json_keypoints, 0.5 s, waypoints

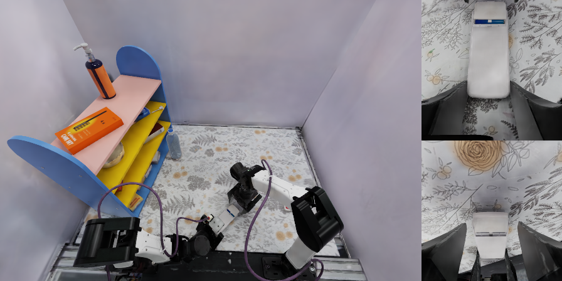R 226 -115 35, 0 0 -100, -71 -70 0, 66. L 131 -18 21, 66 -62 -43, -69 -72 -1, 54. Camera -75 8 859, 64 1 -77, 4 -100 1
{"right": {"points": [225.6, -115.3, 154.6, 256.5, -85.2, 34.7, 195.7, -145.3, 34.5]}, "left": {"points": [52.1, 56.7, 73.1, 105.2, -44.4, 21.0, 156.2, 8.8, 22.0]}}

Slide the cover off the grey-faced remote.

{"right": {"points": [229.3, -115.8, 144.4, 257.7, -84.8, 24.0, 197.5, -146.5, 24.8]}, "left": {"points": [52.0, 56.6, 73.2, 110.0, -39.5, 21.2, 151.3, 3.7, 22.0]}}
